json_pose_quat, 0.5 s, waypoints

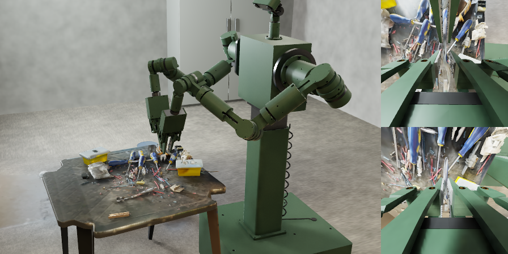R 483 -63 118, -3 30 -95, -100 -6 1, 8. L 480 -14 117, 3 -42 -91, -100 -6 -1, 17. Camera 992 1674 860, -32 -88 -34, -94 34 0
{"right": {"position": [0.483, -0.063, 0.118], "rotation": [0.103, -0.720, 0.677, 0.114], "gripper": 0.008}, "left": {"position": [0.480, -0.014, 0.117], "rotation": [0.146, 0.712, -0.668, 0.160], "gripper": 0.017}}

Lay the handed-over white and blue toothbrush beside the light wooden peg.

{"right": {"position": [0.484, -0.063, 0.118], "gripper": 0.001}, "left": {"position": [0.479, -0.014, 0.115], "rotation": [0.147, 0.713, -0.667, 0.159], "gripper": 0.001}}
